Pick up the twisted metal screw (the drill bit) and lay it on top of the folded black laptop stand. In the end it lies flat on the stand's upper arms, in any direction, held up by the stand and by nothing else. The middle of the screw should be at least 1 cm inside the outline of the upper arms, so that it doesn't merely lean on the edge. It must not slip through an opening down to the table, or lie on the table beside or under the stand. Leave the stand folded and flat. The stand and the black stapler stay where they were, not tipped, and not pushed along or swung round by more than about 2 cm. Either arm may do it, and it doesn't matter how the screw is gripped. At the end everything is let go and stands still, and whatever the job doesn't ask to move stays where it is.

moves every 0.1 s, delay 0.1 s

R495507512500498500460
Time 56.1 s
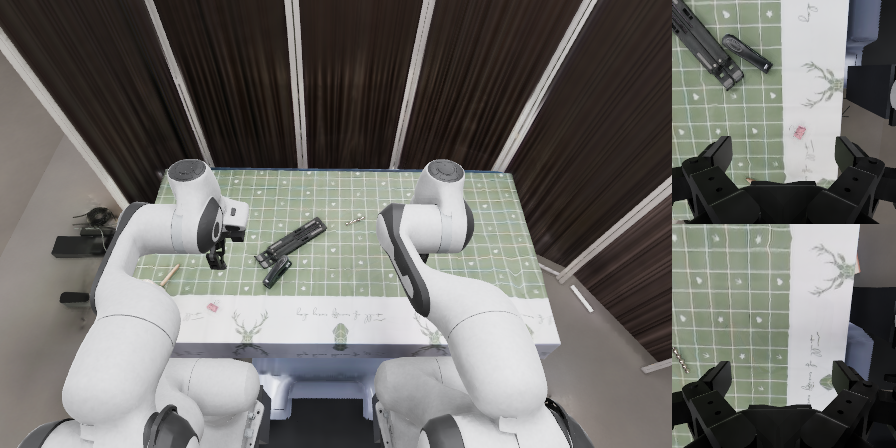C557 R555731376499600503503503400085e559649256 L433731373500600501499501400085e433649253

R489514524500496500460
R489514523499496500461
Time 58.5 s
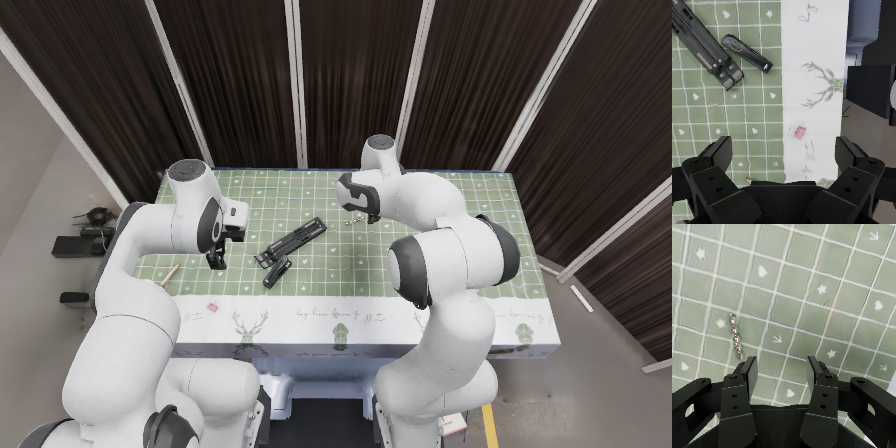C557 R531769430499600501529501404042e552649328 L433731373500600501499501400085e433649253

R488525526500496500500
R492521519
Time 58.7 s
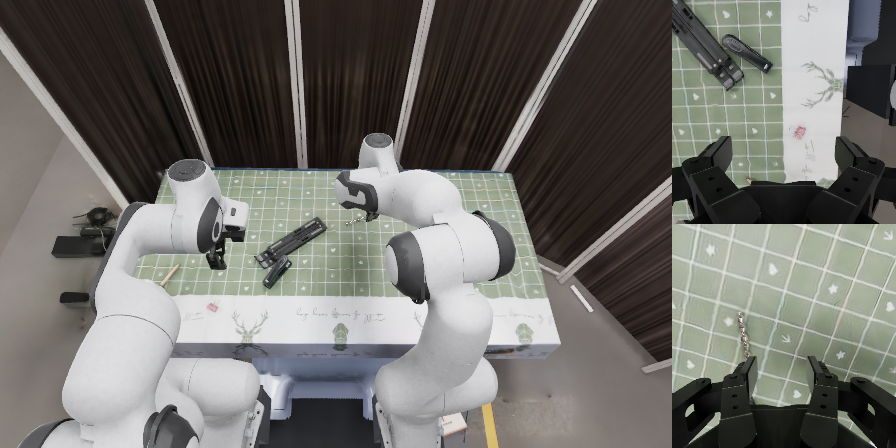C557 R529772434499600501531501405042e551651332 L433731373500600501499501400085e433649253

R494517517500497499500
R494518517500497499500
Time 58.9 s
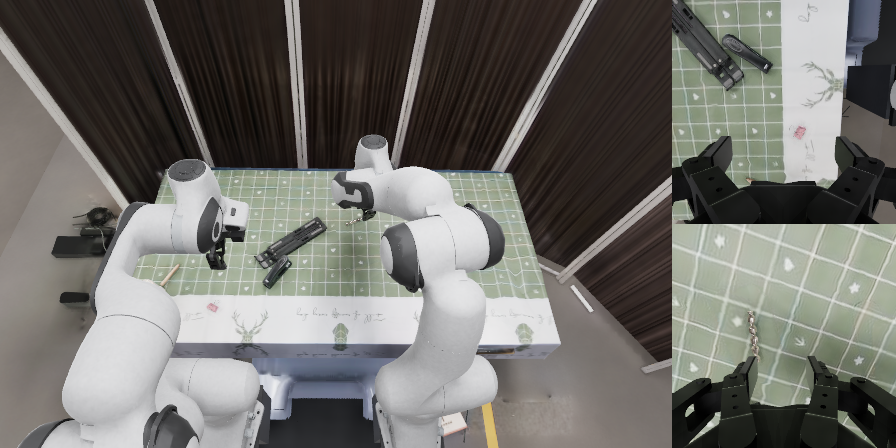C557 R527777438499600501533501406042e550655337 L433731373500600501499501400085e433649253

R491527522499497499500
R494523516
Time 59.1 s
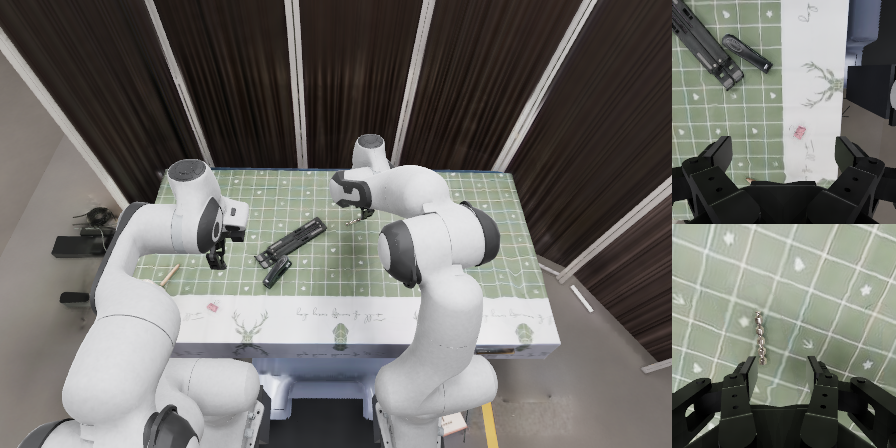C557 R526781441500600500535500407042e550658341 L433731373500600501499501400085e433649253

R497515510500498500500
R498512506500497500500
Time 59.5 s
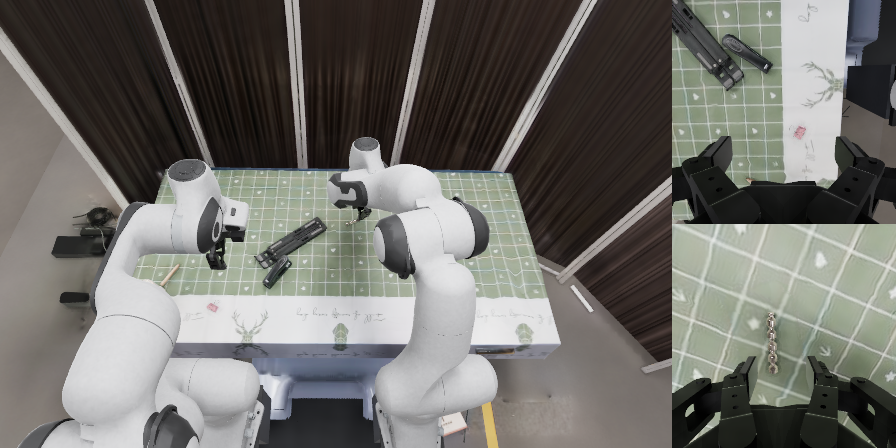C557 R524788445500600500539500408042e549663347 L433731373500600501499501400085e433649253

R498510505501499500500
R499507503
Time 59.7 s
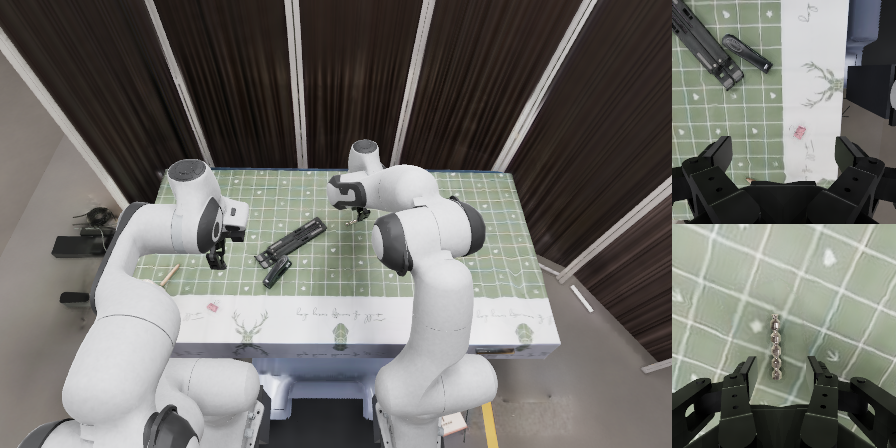C557 R524791446500600500539500408042e548665349 L433731373500600501499501400085e433649253

R499508503500499500500
R500508503
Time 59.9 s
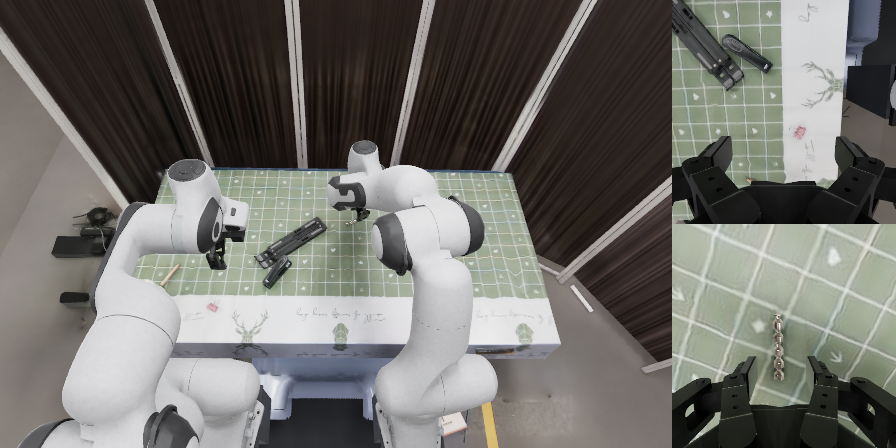C557 R523792446500600500540500408042e548666350 L433731373500600501499501400085e433649253

R499507504500499499500
R499507503
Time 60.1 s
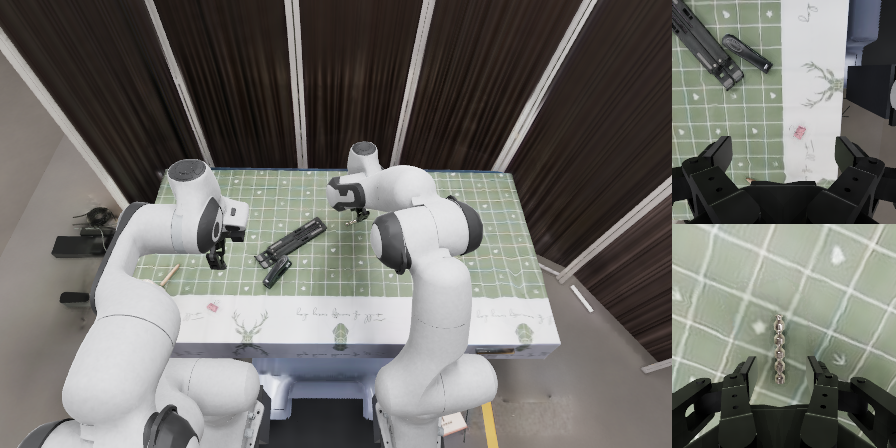C557 R523794447500600500540500408042e548667351 L433731373500600501499501400085e433649253

R499506502
R501503502
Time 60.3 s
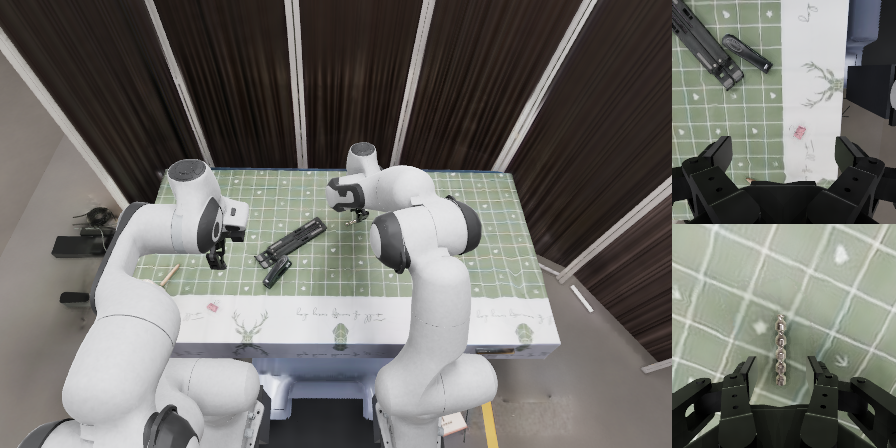C557 R523795447500600500541500409042e548668352 L433731373500600501499501400085e433649253

R502500502
hold
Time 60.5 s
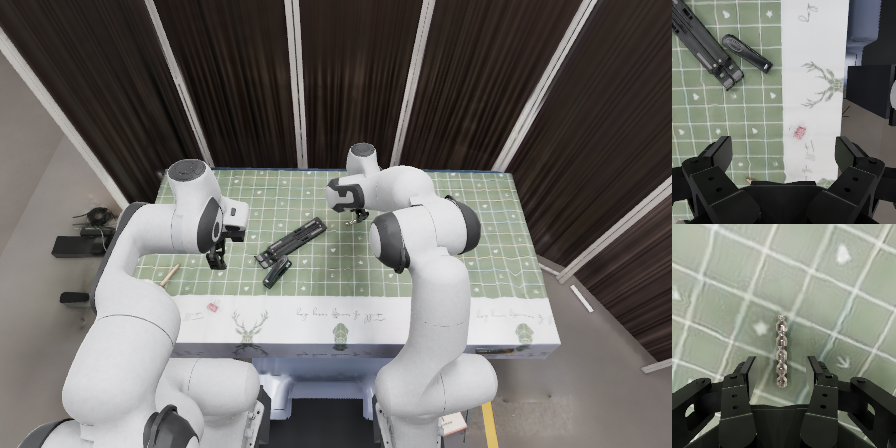C557 R523796447500600500540500409042e548668352 L433731373500600501499501400085e433649253

hold
hold
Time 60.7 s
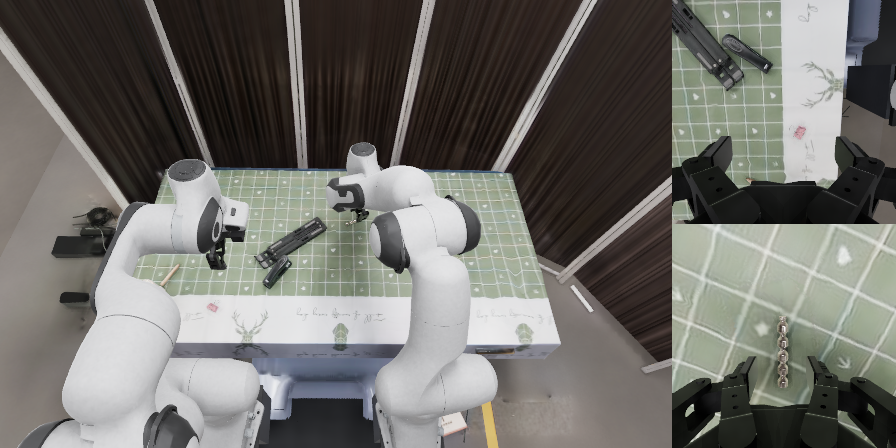C557 R523795448500600500541500409042e548668352 L433731373500600501499501400085e433649253

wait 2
R500506500500500500491
R501512500500500500491
R501511501500500500494
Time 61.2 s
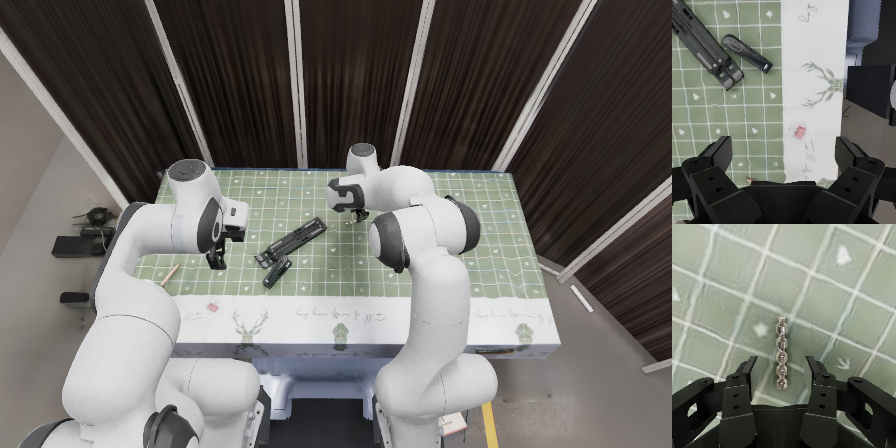C557 R523797447501600500541499409036e547669352 L433731373500600501499501400085e433649253

R500508502
R499505501500501500500
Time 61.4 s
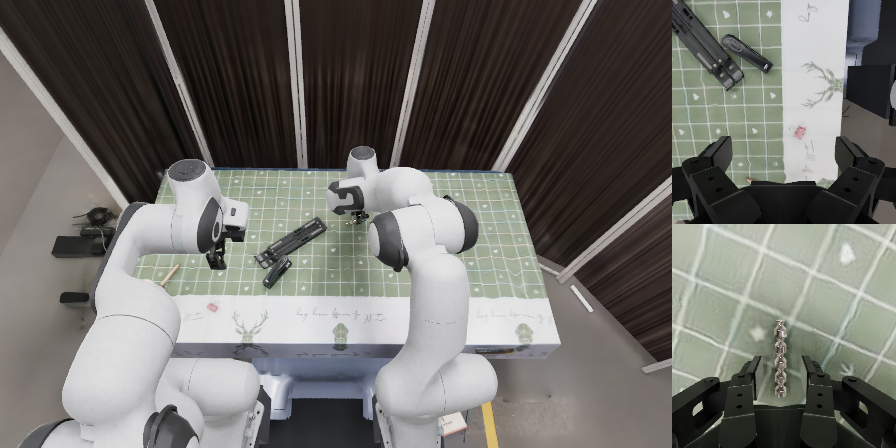C557 R523799448501600500540499409033e547670354 L433731373500600501499501400085e433649253

R500507500
R500507500
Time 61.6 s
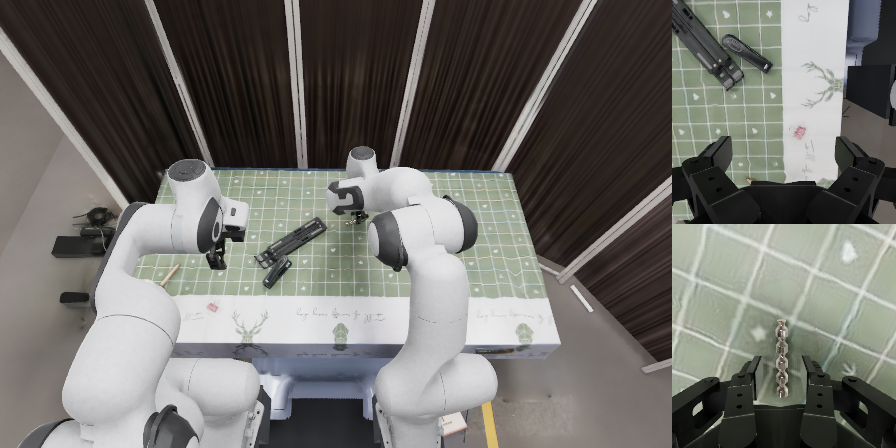C557 R523800448501600499540499408033e547670354 L433731373500600501499501400085e433649253

R500506502
R500506501
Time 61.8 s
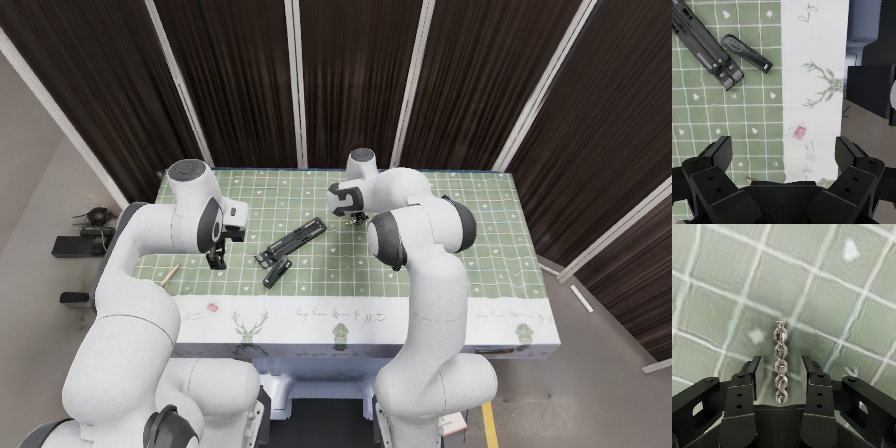C557 R523802448501600499540499408033e547671355 L433731373500600501499501400085e433649253

R500508501
R500505501
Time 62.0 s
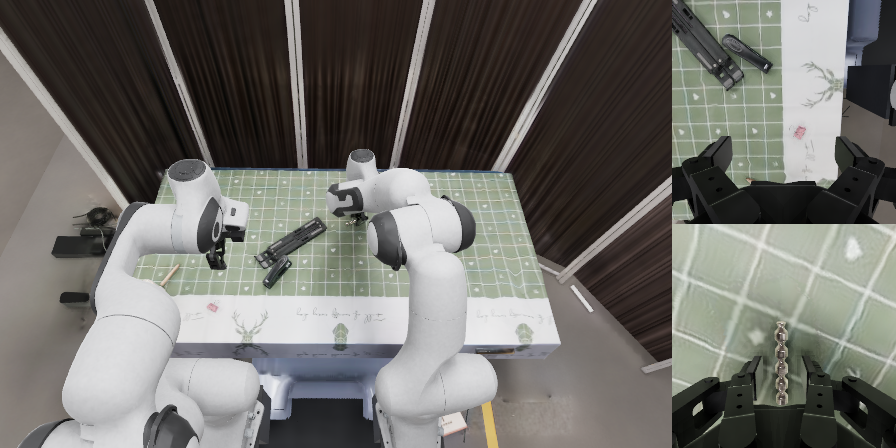C557 R523803448501600499540499408033e547672355 L433731373500600501499501400085e433649253

R500501501501500501466
R500499500501500501466
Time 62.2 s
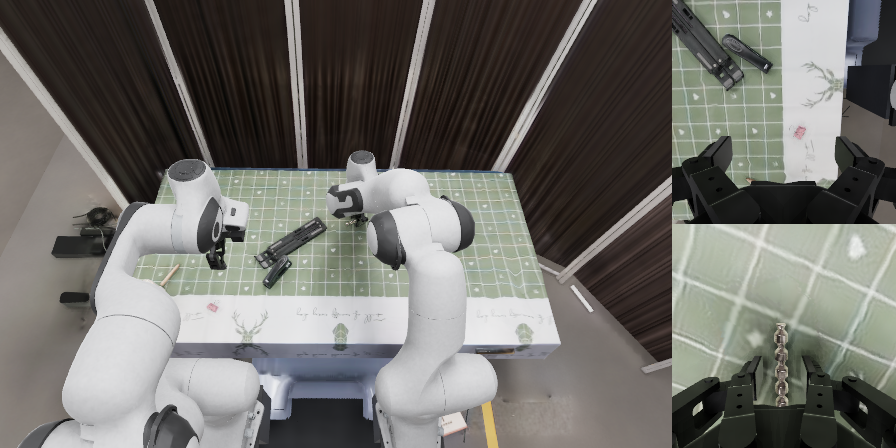C557 R523804448501600499540499408032e547673356 L433731373500600501499501400085e433649253

R500500499500500500470
R500500499500500500479
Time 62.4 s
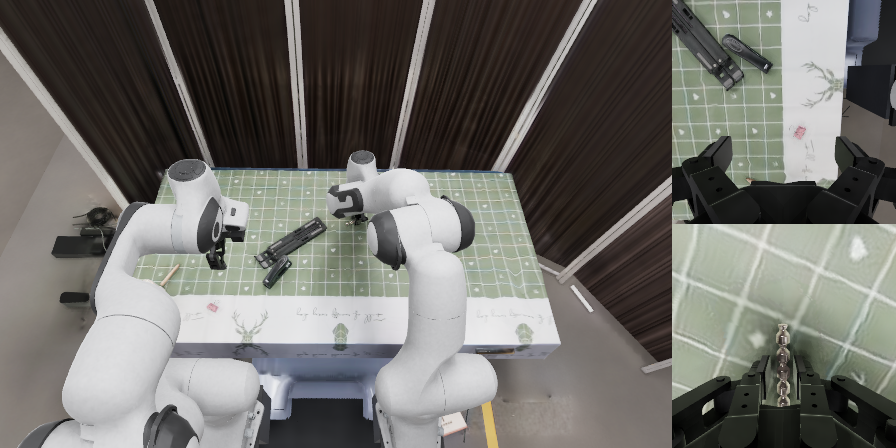C557 R523804448500600500540500408017e547673356 L433731373500600501499501400085e433649253

R499499500500500500488
R500500500500500500489
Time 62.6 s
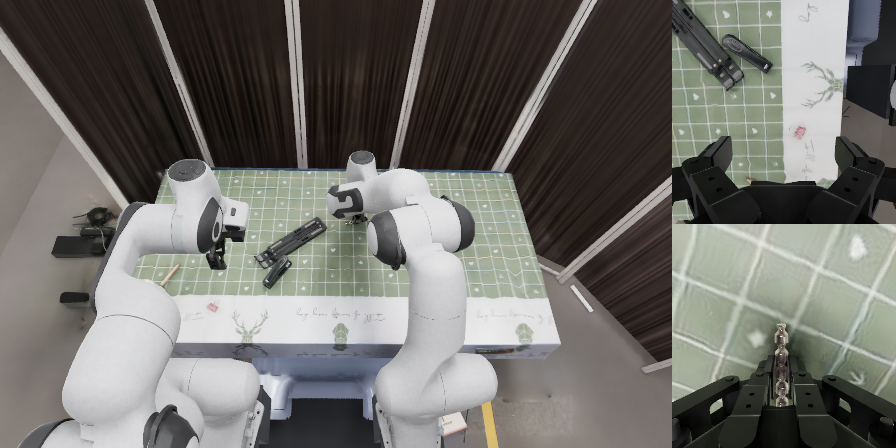C557 R523804448500600500540500408011e547673356 L433731373500600501499501400085e433649253

R500500500500500500489
R497490498500500500489
R494480497
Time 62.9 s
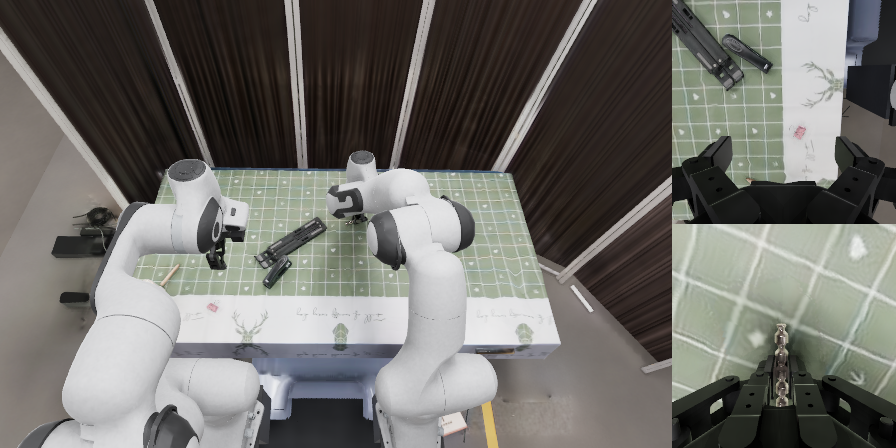C557 R523804448500600500540500408011e547672355 L433731373500600501499501400085e433649253

R478471490
R465471484
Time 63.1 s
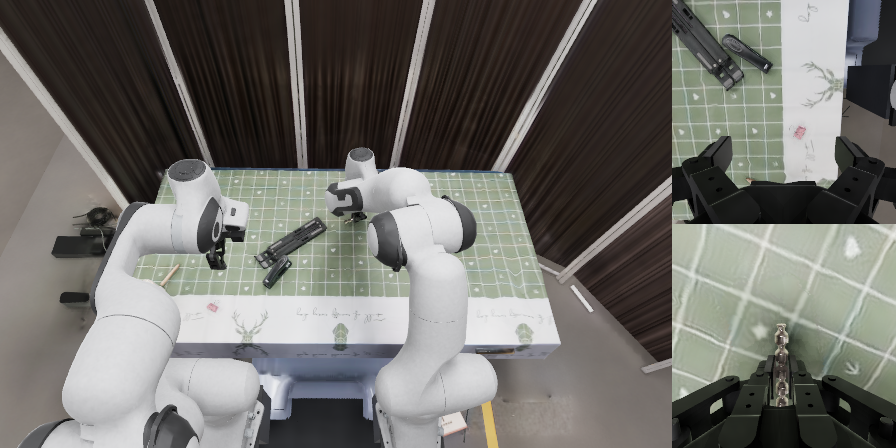C557 R521799447501600500540500408011e546670353 L433731373500600501499501400085e433649253

R461481482
R468489484
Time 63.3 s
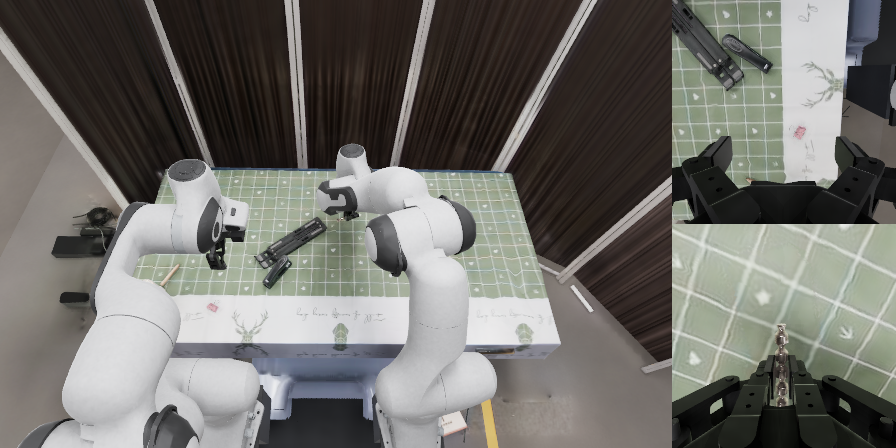C557 R513793444501600500540500408011e544666350 L433731373500600501499501400085e433649253

R475494488
R472495488
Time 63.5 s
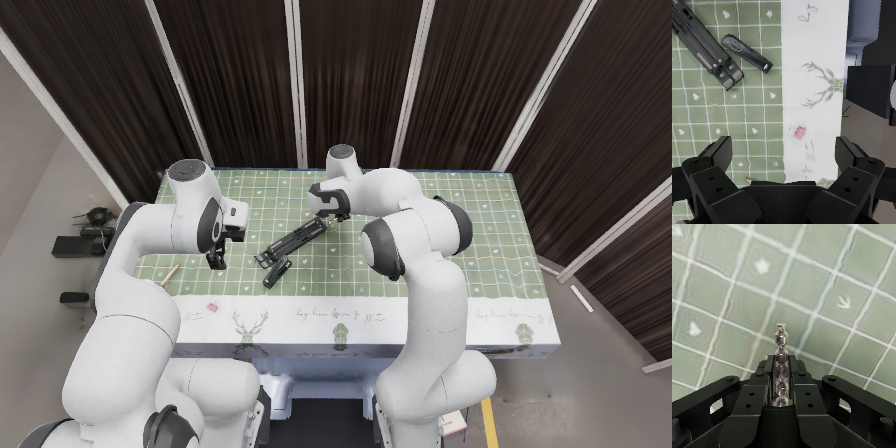C557 R506791441500600500540500408011e542665348 L433731373500600501499501400085e433649253

R468495486
R470496486
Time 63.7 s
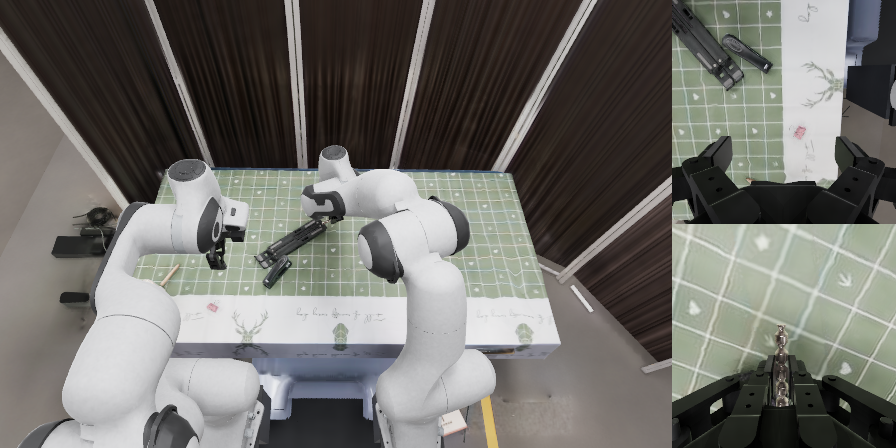C557 R500790438500600500540500408011e540664346 L433731373500600501499501400085e433649253

R471499487
R471500487
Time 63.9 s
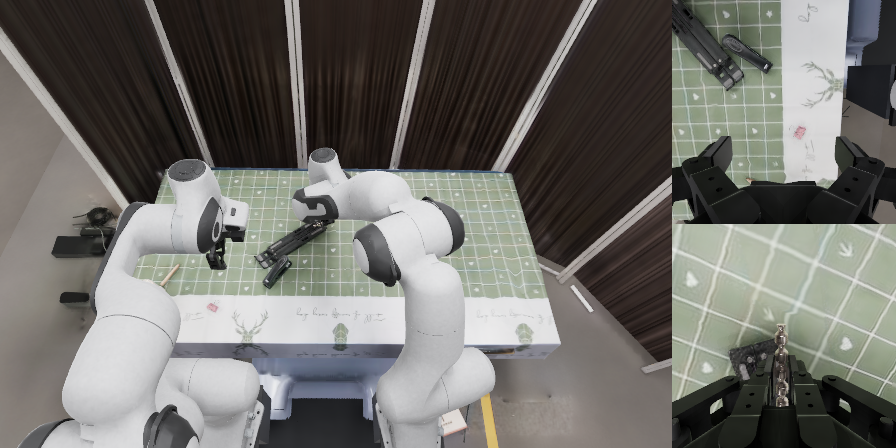C557 R493789435500600500540500408011e538664345 L433731373500600501499501400085e433649253

R470501487
R469503488
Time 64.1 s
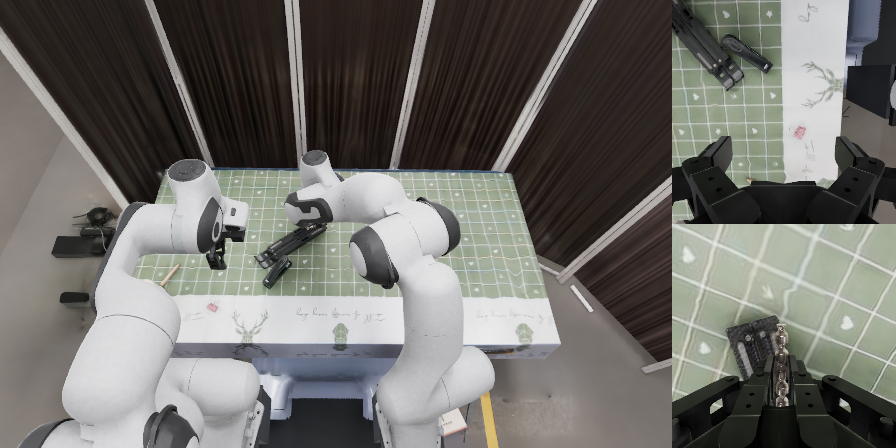C557 R487789432500600500540500408011e536664344 L433731373500600501499501400085e433649253

R471505489
R474505490
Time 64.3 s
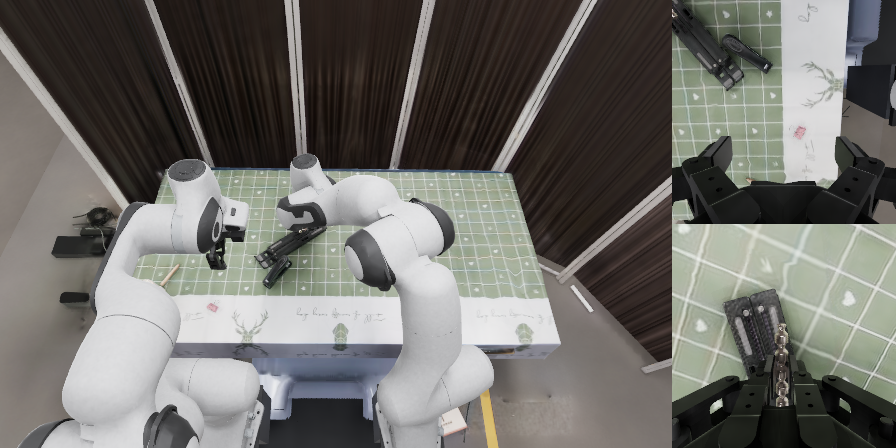C557 R481790429500600500540500408011e534664344 L433731373500600501499501400085e433649253

R483503494
R488506497
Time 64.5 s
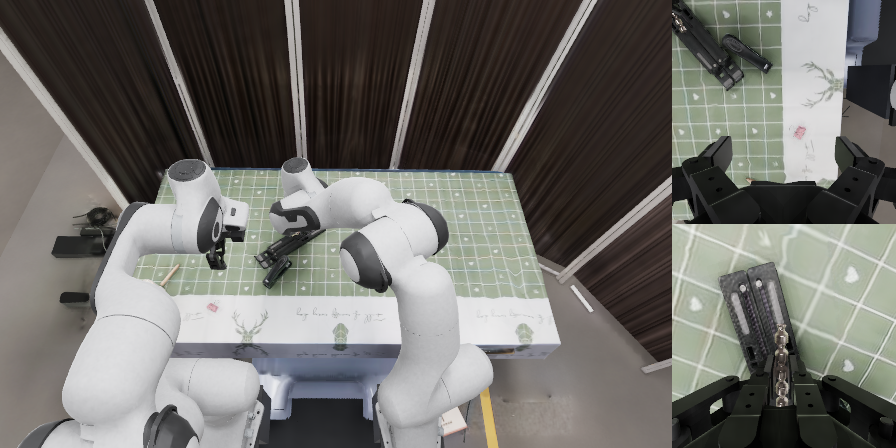C557 R476791427500600500540500408011e532665344 L433731373500600501499501400085e433649253

R491509498
R488511496
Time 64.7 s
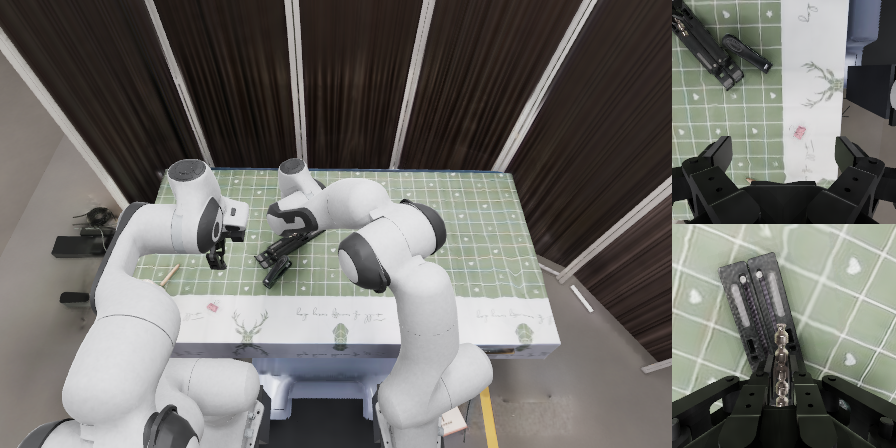C557 R474792426500600500540500408011e531666344 L433731373500600501499501400085e433649253

R489508497
R493505498
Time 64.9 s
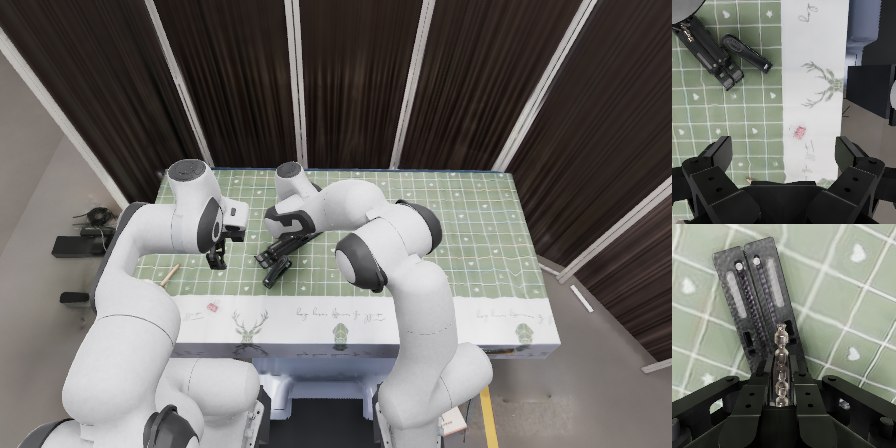C557 R471794425500600500540499408011e529667345 L433731373500600501499501400085e433649253

R495504500
R494505500
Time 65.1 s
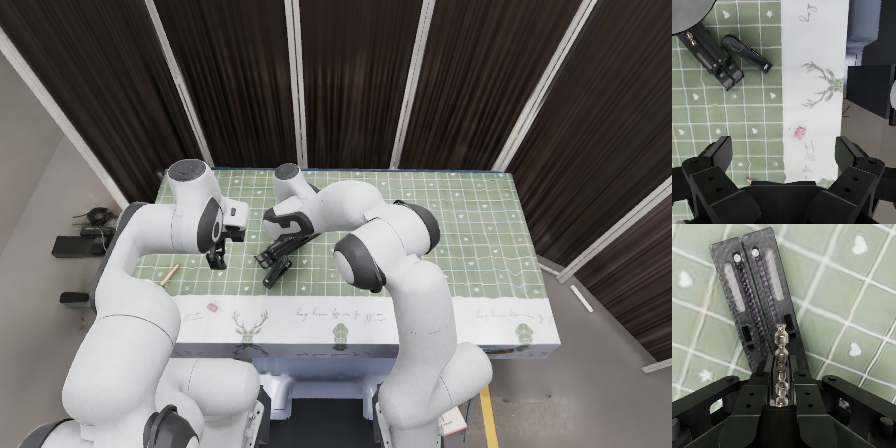C557 R470795425501600500540499408011e529668345 L433731373500600501499501400085e433649253

R493505499
R493505498
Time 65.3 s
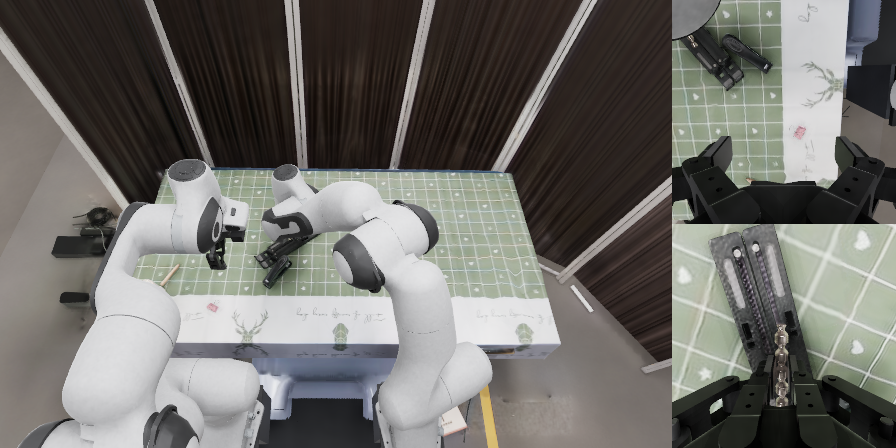C557 R469796424501600500540499408011e528668345 L433731373500600501499501400085e433649253

R495504499
R498502501
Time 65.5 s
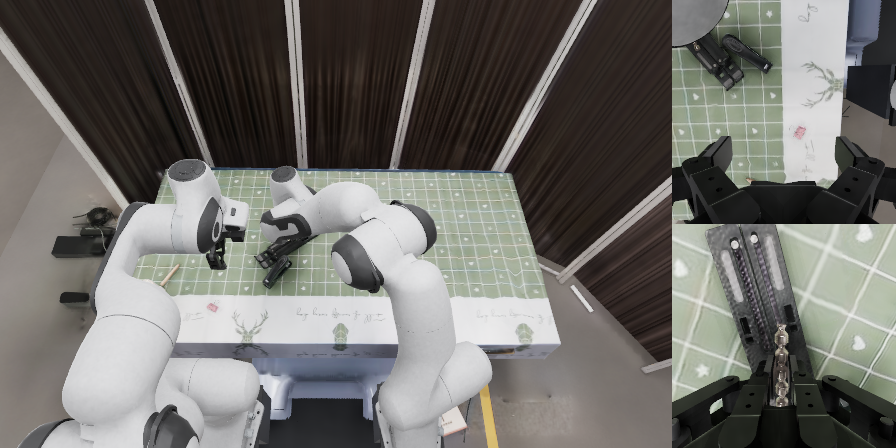C557 R468796424501600500540499408011e527669345 L433731373500600501499501400085e433649253

hold
hold
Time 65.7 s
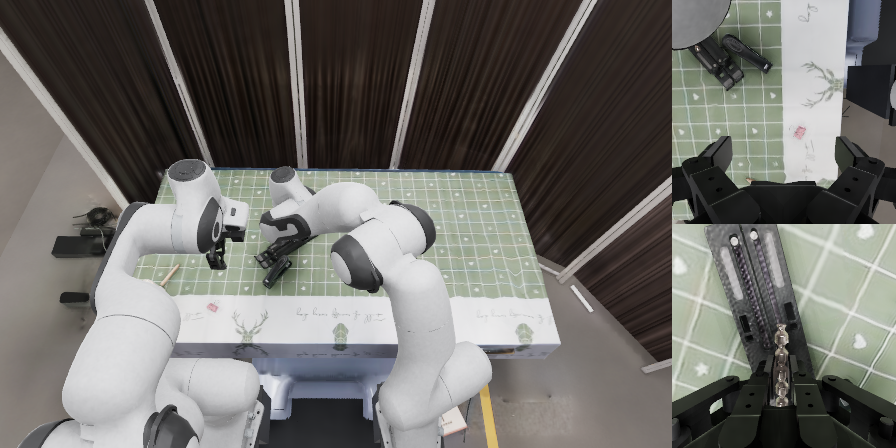C557 R468797424501600500540500408011e527669345 L433731373500600501499501400085e433649253

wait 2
R499504501
R499506500
R500508500
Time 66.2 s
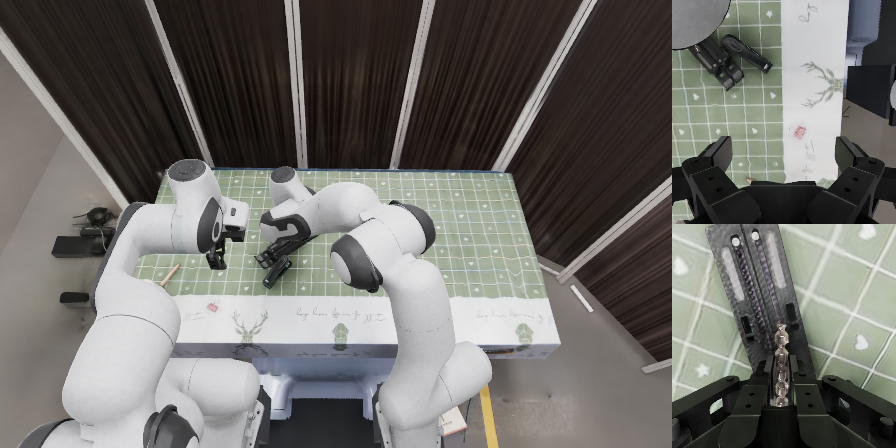C557 R467797424501600500540500408011e527669346 L433731373500600501499501400085e433649253

R500507500
R500504500
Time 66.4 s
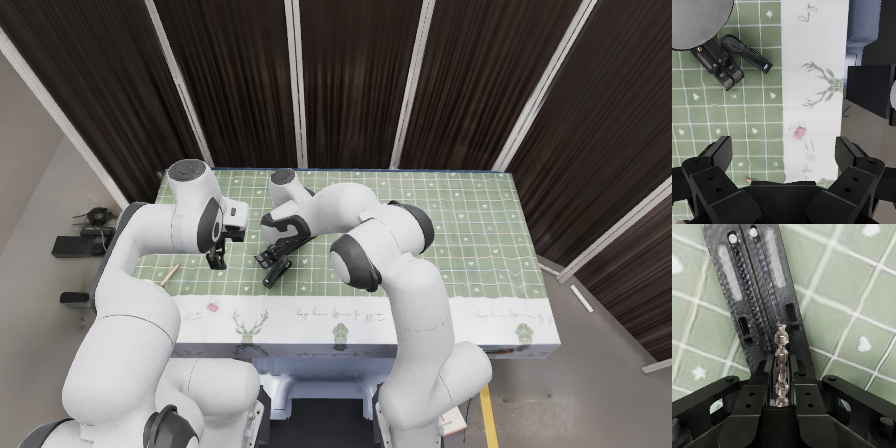C557 R467799424501600500540500408011e527670346 L433731373500600501499501400085e433649253

hold
hold
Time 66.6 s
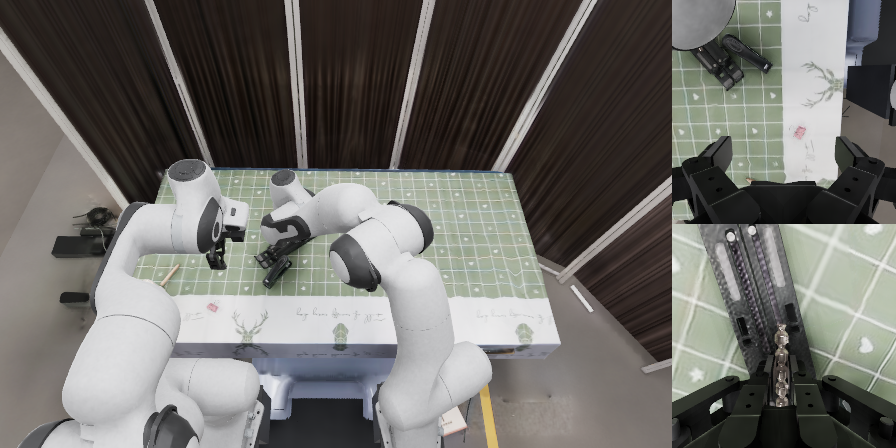C557 R467800424500600500540500408011e527671347 L433731373500600501499501400085e433649253

hold
R500499500500500500540
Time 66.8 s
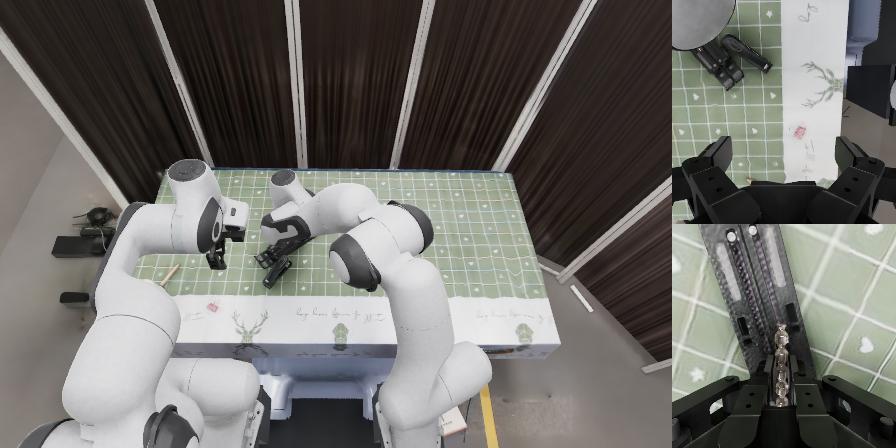C557 R467800424500600500540500408011e527671347 L433731373500600501499501400085e433649253

R500499500500500500540
R500498500500500500539
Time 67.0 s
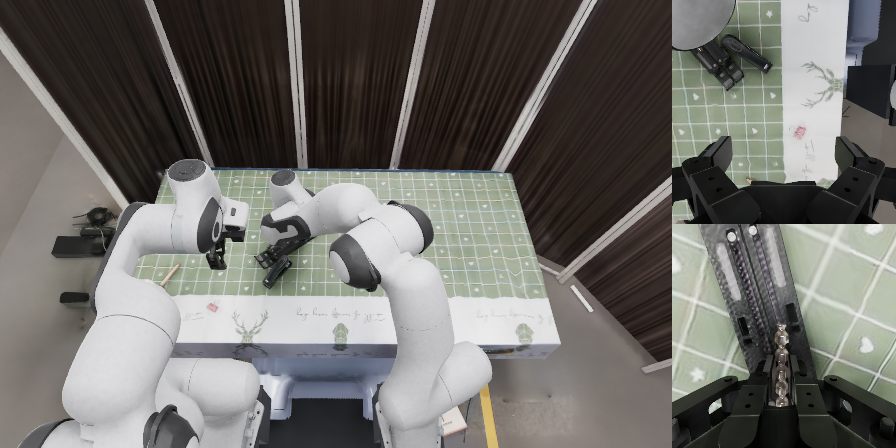C557 R467800424500600500540500408016e527671347 L433731373500600501499501400085e433649253

R500498500500500500530
R500486500500500500522
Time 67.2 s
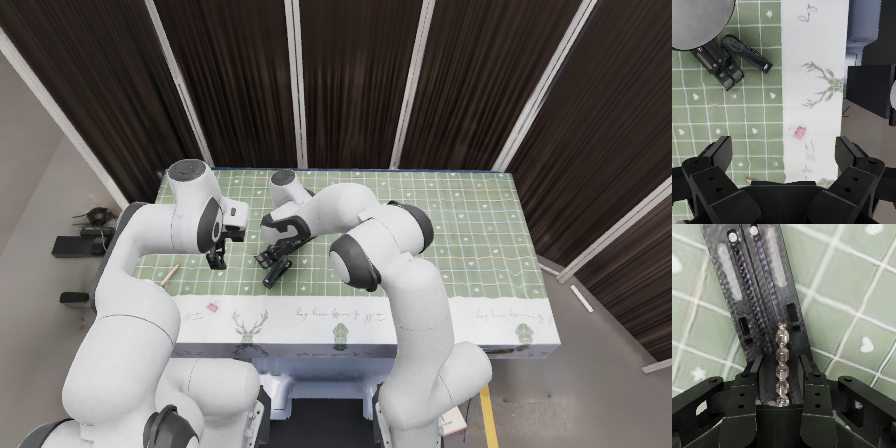C557 R467800424500600500540500408033e527670347 L433731373500600501499501400085e433649253

R500475499500500500513
R501455498499500500505
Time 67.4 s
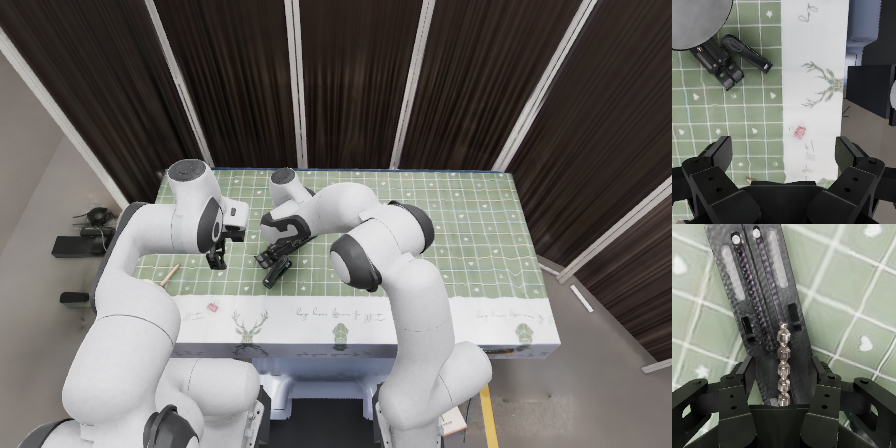C557 R467797424500600501540500408049e527669345 L433731373500600501499501400085e433649253

R500446497
R500466498
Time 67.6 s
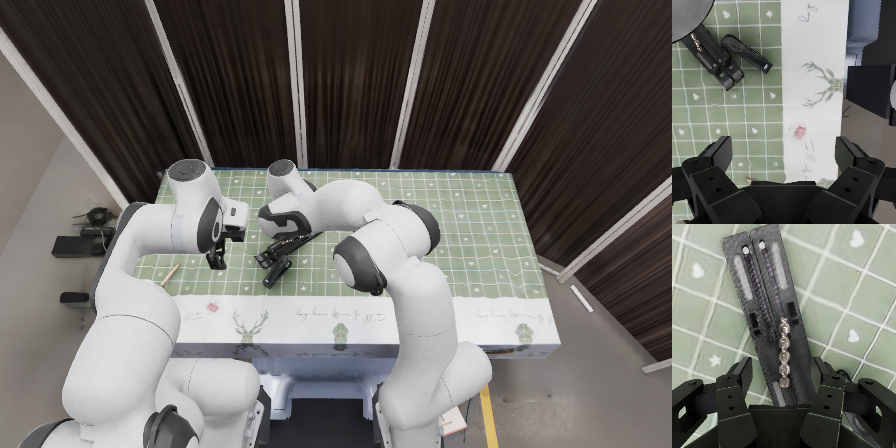C557 R467786424501600501540500408051e529665342 L433731373500600501499501400085e433649253

R500492498
R500510499
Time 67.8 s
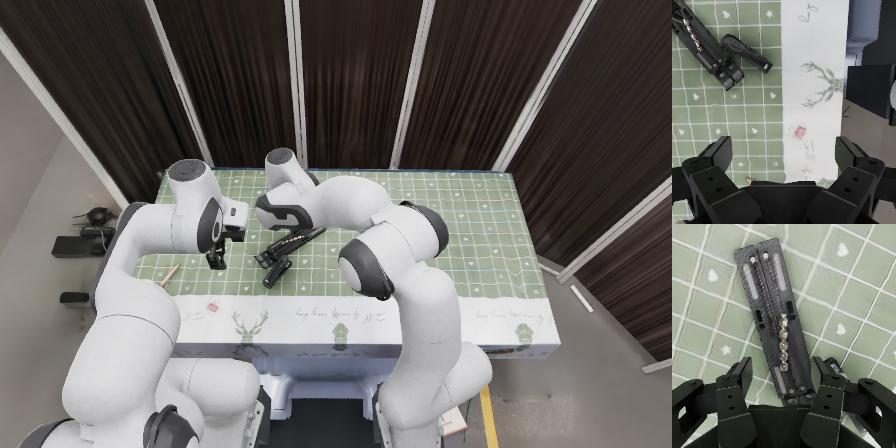C557 R468779424501600500540500408051e531662339 L433731373500600501499501400085e433649253

R499505500
R499496500
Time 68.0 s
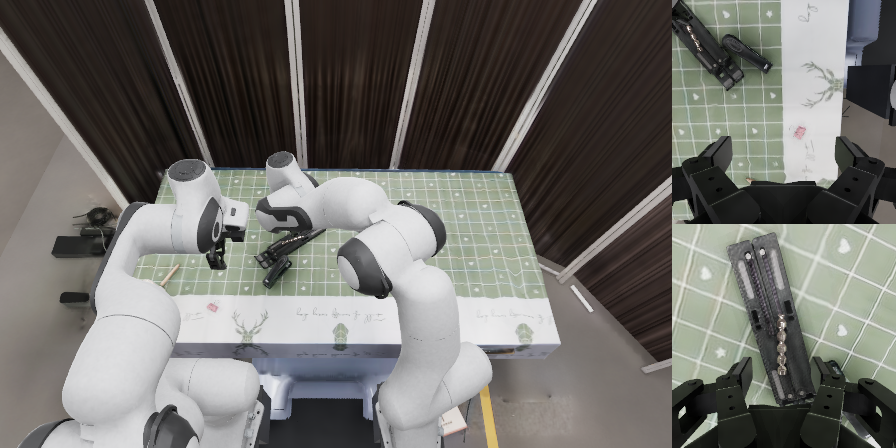C557 R468782424501600500539499408051e530663340 L433731373500600501499501400085e433649253

R499498499
hold
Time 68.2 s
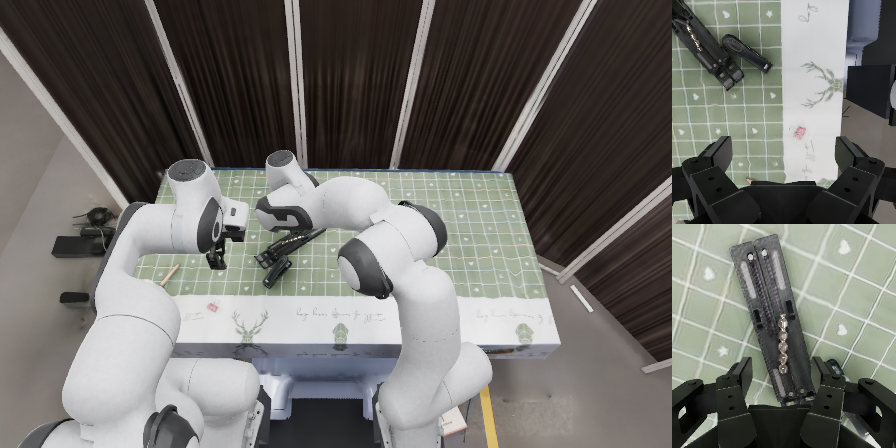C557 R467781424501600500540500408051e530662340 L433731373500600501499501400085e433649253

hold
hold
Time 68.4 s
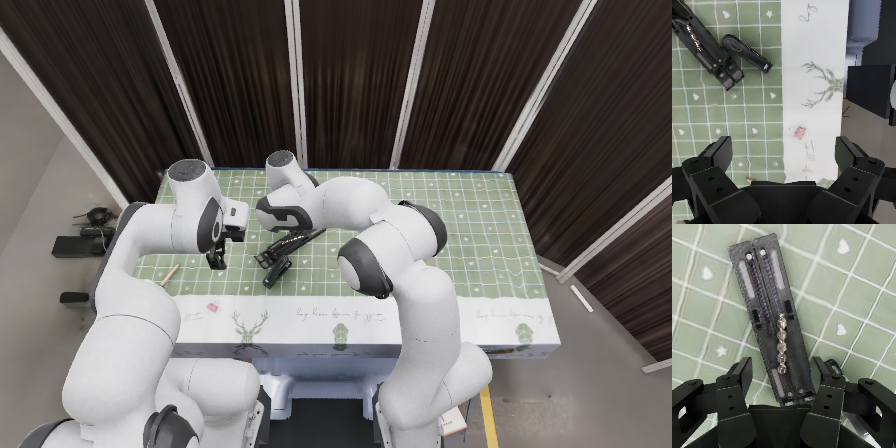C557 R467781424501600499540499408051e530662340 L433731373500600501499501400085e433649253

hold
hold
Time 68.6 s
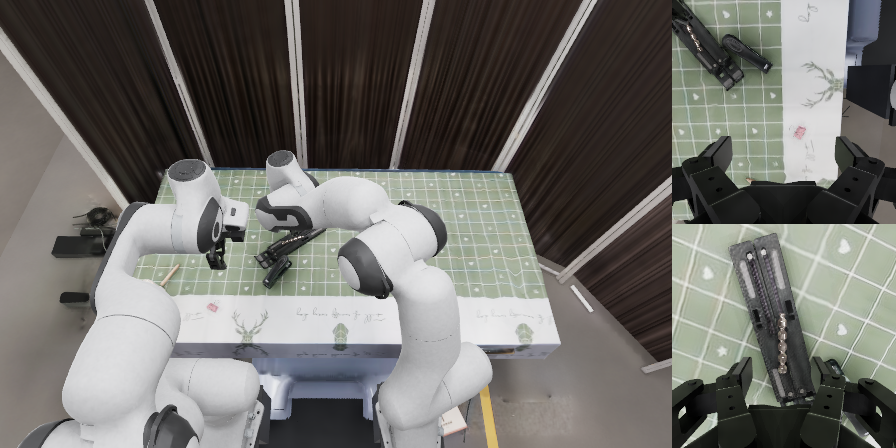C557 R467781424500600500540499408051e530662340 L433731373500600501499501400085e433649253

hold
hold
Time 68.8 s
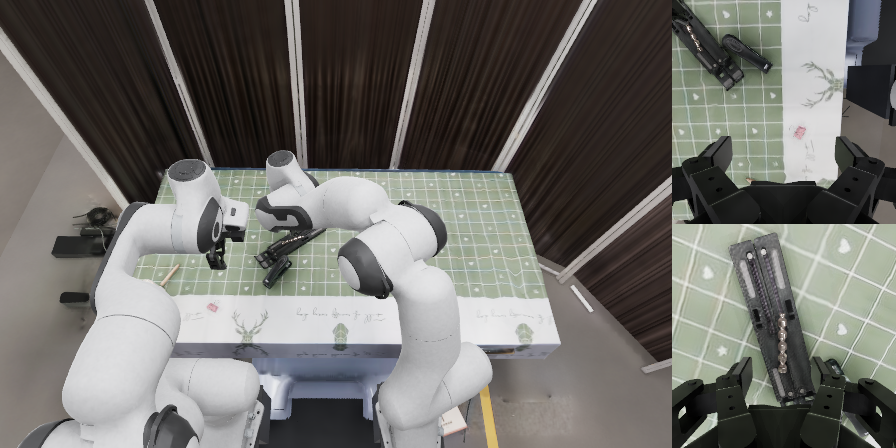C557 R467781424500600500540499408051e530662340 L433731373500600501499501400085e433649253

hold
hold
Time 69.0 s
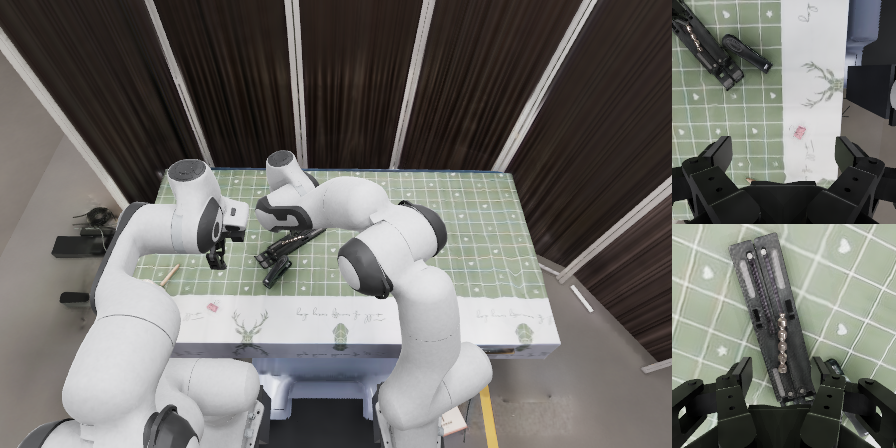C557 R467781424500600499540499408051e530663340 L433731373500600501499501400085e433649253

hold
hold
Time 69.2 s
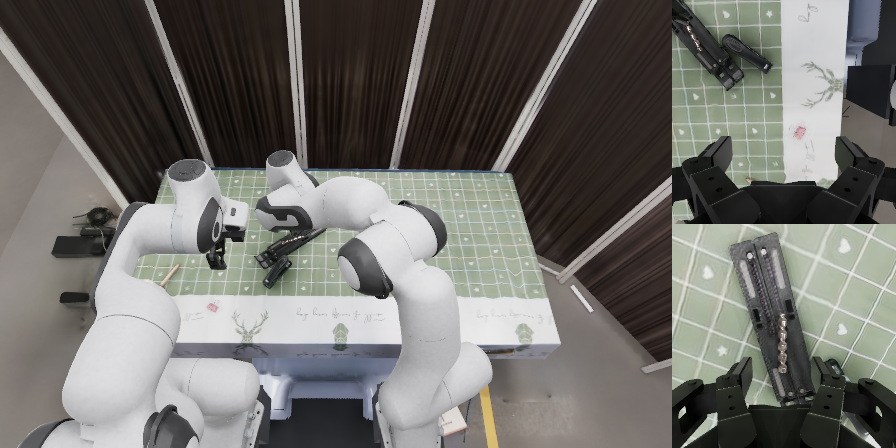C557 R467781424500600499540499408051e530663340 L433731373500600501499501400085e433649253

hold
hold
